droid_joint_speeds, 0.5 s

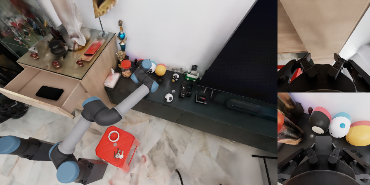R joints -206 -31 31 -111 -69 -43, 936 -459 232, 45 18 -87, 36 -93 -1, 59. L joints -162 -135 146 -18 -218 87, 255 266 346, 82 -57 7, -9 0 100, 85. Camera 174 -657 1122, 50 17 -85, 32 -95 0

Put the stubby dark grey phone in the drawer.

[0.00, 0.00, 0.02, -0.02, 0.00, 0.00, 0.77, 0.00, 0.00, 0.00, 0.00, 0.00, 0.00, 0.00]
